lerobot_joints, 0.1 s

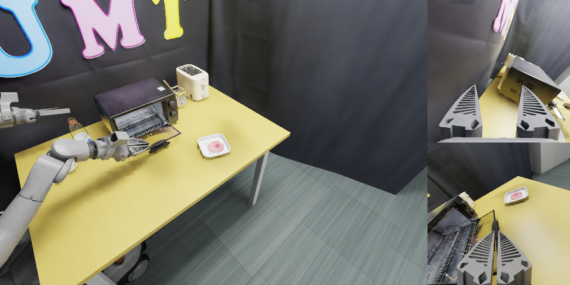R joints -77 -8 -9 -144 55 -38 -51, 499 -149 90, 84 3 -54, -26 -85 -45, 7. L joints 126 -18 -9 -166 -18 23 -12, 339 273 176, 94 3 -35, 15 -94 31, 119. Camera 184 -827 747, 55 48 -68, 65 -76 0
{"right_j1.pos": -76.5, "right_j2.pos": -8.3, "right_j3.pos": -8.7, "right_j4.pos": -143.9, "right_j5.pos": 55.2, "right_j6.pos": -37.6, "right_j7.pos": -50.7, "right_grip.pos": 6, "left_j1.pos": 126.1, "left_j2.pos": -17.6, "left_j3.pos": -8.9, "left_j4.pos": -165.7, "left_j5.pos": -17.8, "left_j6.pos": 23.4, "left_j7.pos": -11.8, "left_grip.pos": 99}

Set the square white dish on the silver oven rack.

{"right_j1.pos": -73.4, "right_j2.pos": -5.1, "right_j3.pos": -5.0, "right_j4.pos": -143.6, "right_j5.pos": 56.2, "right_j6.pos": -42.1, "right_j7.pos": -51.2, "right_grip.pos": 12, "left_j1.pos": 126.1, "left_j2.pos": -17.6, "left_j3.pos": -8.9, "left_j4.pos": -165.7, "left_j5.pos": -17.8, "left_j6.pos": 23.4, "left_j7.pos": -11.8, "left_grip.pos": 99}
